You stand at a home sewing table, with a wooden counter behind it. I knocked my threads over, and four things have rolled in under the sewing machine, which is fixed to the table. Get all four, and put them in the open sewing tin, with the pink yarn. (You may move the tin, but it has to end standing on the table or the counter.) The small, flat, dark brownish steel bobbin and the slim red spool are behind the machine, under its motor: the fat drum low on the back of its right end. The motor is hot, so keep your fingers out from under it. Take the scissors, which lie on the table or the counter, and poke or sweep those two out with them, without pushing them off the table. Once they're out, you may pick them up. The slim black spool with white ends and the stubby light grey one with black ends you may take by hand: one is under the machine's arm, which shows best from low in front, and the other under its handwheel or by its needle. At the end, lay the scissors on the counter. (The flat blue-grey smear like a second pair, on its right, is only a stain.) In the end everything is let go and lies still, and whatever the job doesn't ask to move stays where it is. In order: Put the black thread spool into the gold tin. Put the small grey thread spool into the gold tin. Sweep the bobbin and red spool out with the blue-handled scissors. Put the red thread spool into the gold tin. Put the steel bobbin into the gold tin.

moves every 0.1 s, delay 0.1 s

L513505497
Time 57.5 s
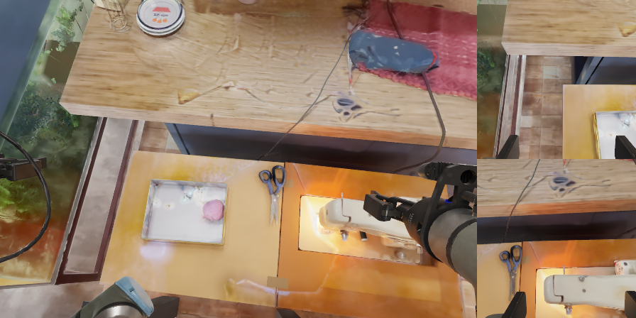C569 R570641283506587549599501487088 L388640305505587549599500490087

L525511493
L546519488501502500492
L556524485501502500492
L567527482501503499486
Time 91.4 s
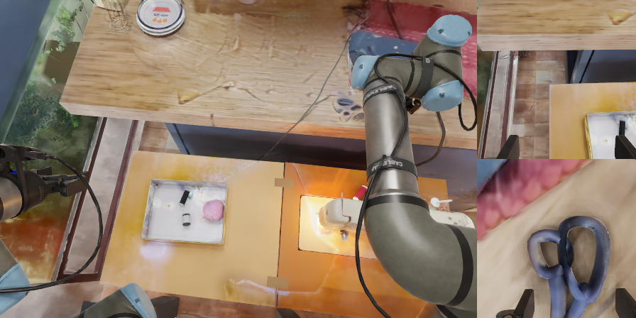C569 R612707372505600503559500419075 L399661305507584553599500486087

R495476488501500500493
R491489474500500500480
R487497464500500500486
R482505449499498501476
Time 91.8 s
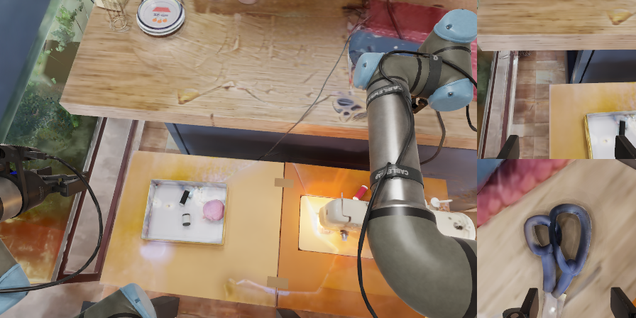C569 R609701364505600503559499419056 L399661305507584553599500486087

R479506441499497502488
R479512436498494504488
R480516437498493504500
R482525439498491503500
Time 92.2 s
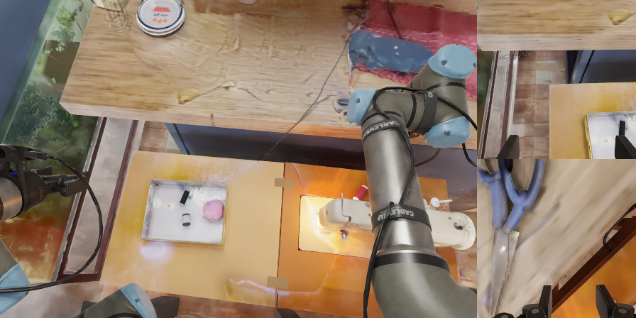C569 R601706342501600501564500423043 L399661305507584553599500486087

R484530441498491502500
R485536445499490501500
R486538446500490500500
R488538455501492500500
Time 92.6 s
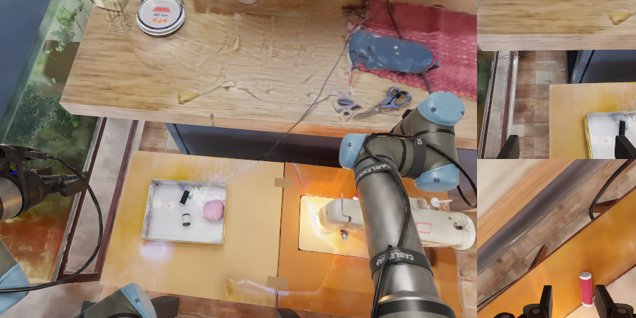C569 R596717323500600499572499430043 L399661305507584553599500486087

R490536463501493500500
R494532480501496500500
R497529489
R500516499
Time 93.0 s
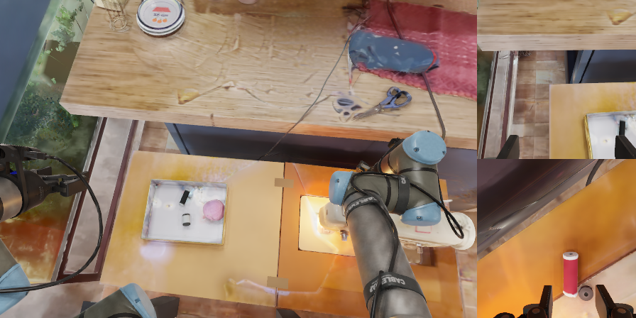C569 R593731311500600500577500436043 L399661305507584553599500486087

R500508499
hold
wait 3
R500508502
R499516503
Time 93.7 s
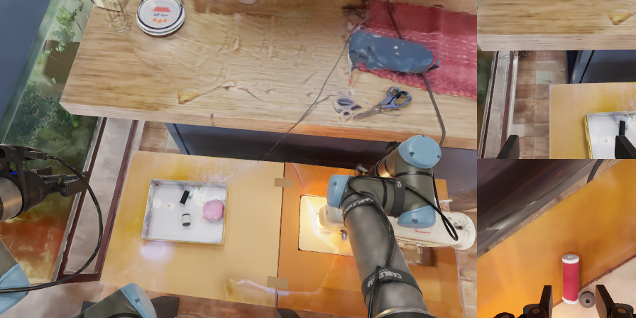C569 R593733311500600500577500436043 L399661305507584553599500486087

R499523503
R499523501
R500522500
R500521499
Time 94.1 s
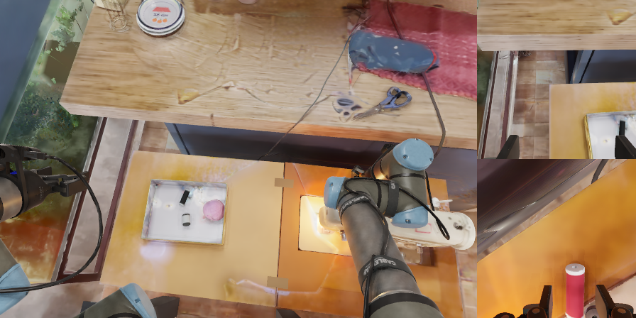C569 R593742312500600500577500436043 L399661305507584553599500486087

R500513500
R500506499
R500501500500500500460
R500500500500500500460
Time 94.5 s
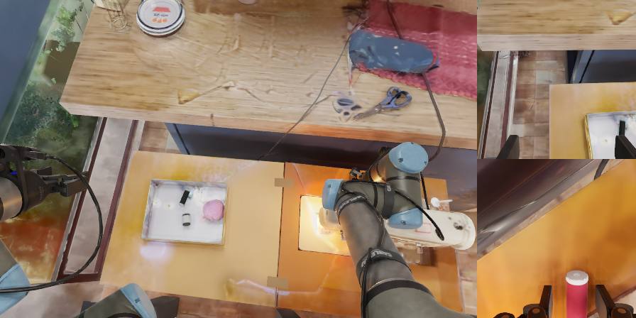C569 R593745312500600500577500436042 L399661305507584553599500486087

R500500500500500500460
R500500499500500500474
R500500500500500500482
R500500500500500500482
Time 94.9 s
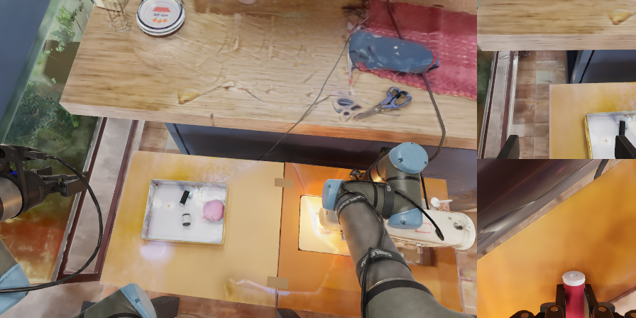C569 R593745312500600500577500436019 L399661305507584553599500486087

R500500500500500500482
hold
R500488500
R500477500
R497462501
R493458502
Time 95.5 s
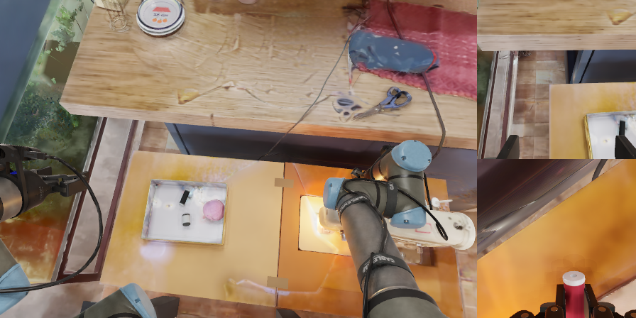C569 R593738311500600500577500436019 L399661305507584553599500486087

R476462507500503500490
R462470512499505501490
R443476515499506501490
R436475516499505501490
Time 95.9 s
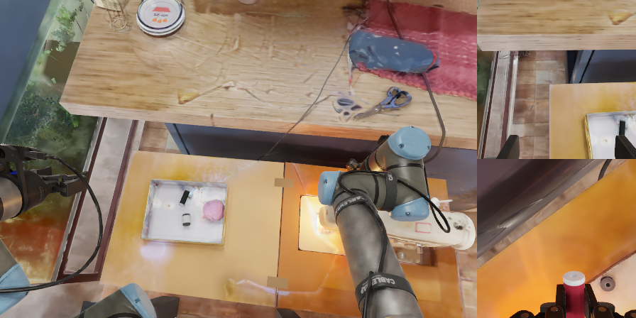C569 R581726315499600499574500432019 L399661305507584553599500486087

R428476512500504501490
R428476510500503501490
R426478505
R426479502501500499490
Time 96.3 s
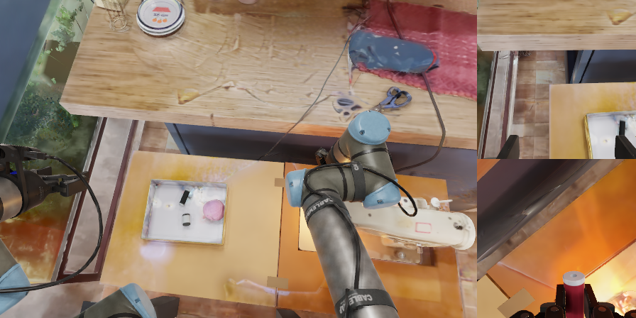C569 R555718319498600499571500429019 L399661305507584553599500486087

R426482496502497498490
R425483492502496498490
R426490487501495498490
R425494485501496499490
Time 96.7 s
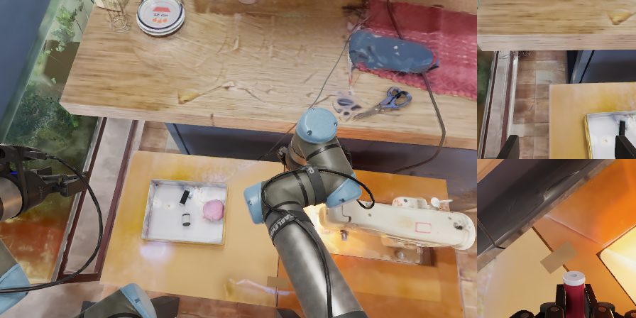C569 R528712317501600500574500432019 L399661305507584553599500486087

R426500483502496499490
R426504481501497499490
R427510479
R428514479
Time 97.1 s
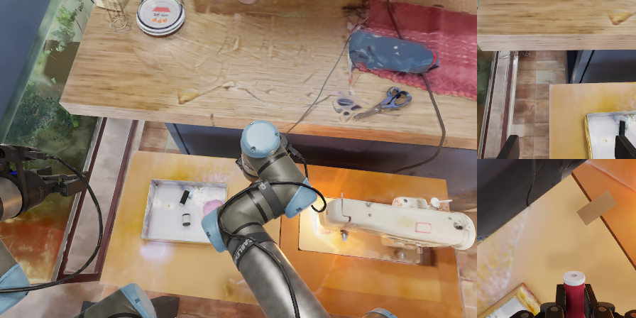C569 R500713310502600502577499436019 L399661305507584553599500486087

R429518478500499501490
R430521477
R431522476
R431523476499501500490
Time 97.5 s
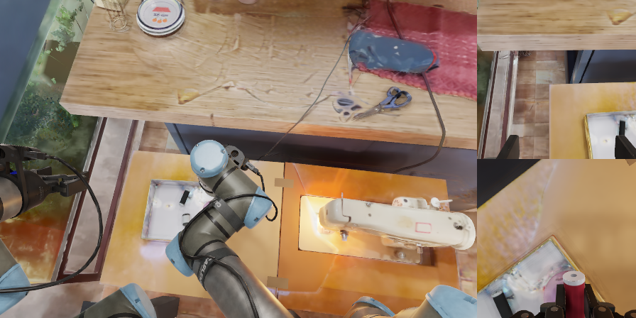C569 R478719303501600502577500436019 L399661305507584553599500486087

R430522476
R429522476499500501490
R433522477
R435522478
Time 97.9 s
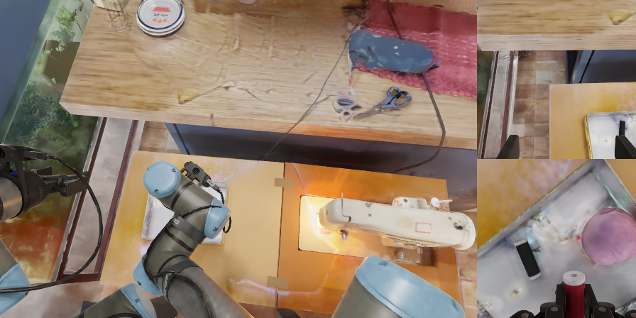C569 R449728294501600501577500436019 L399661305507584553599500486087

R453527484
R467531488499500501490
R486534495
R493533497
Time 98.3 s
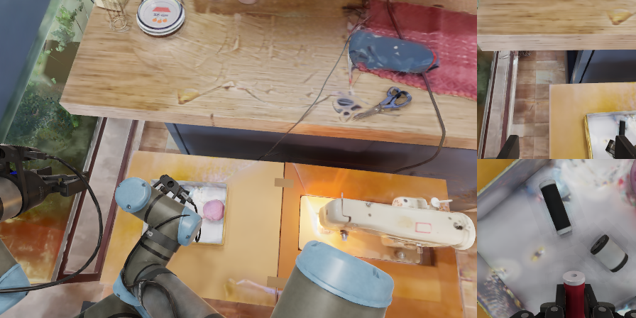C569 R436737290500600500577500436019 L399661305507584553599500486087

R500521499
R500510499
R500501499500501500516
R500500500500501500516
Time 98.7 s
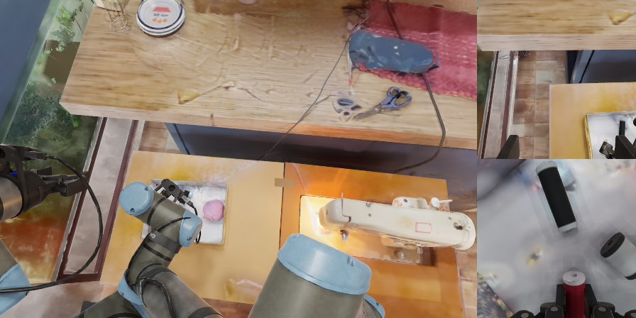C569 R436744289500600500577500436019 L399661305507584553599500486087

R500500500500500500516
R500500500500500500509
hold
hold
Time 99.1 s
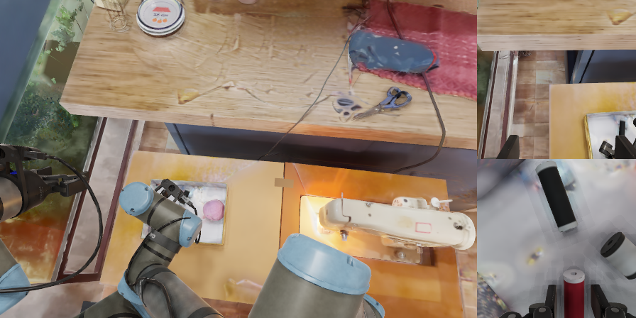C569 R436744289500600500577500436035 L399661305507584553599500486087

R500486500
R500472500
R511463502500498500500
R521465504500496500500
